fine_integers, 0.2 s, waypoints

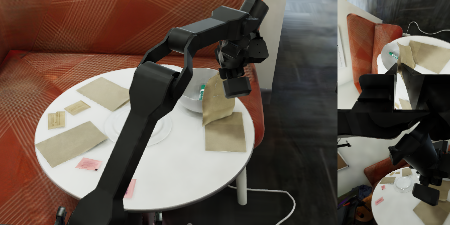R 524 -250 181, 59 4 -81, -78 -23 -58, 6. Camera -437 -162 790, 79 5 -62, 6 -100 0
52445,-25016,18077,-20823,16322,-6496,632

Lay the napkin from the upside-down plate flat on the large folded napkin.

51396,-25387,17121,-20989,16575,-5901,0
